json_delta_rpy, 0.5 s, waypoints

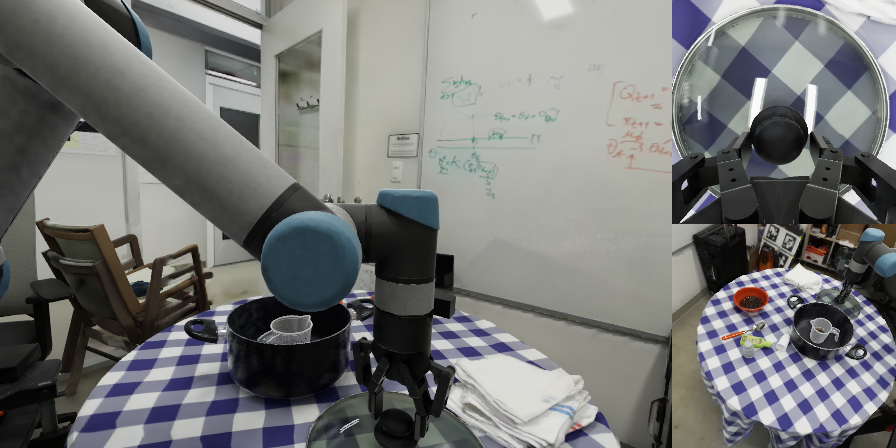R 629 -242 61, 0 0 -100, 41 -91 0, 53. Camera 348 -548 369, 50 86 -12, 87 -50 2

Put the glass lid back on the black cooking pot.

{"arm": {"position": {"x": 0.1, "y": -0.7, "z": 35.3}, "rotation": {"roll": 0.1, "pitch": 0.1, "yaw": 0.0}, "grip": 0.04}}
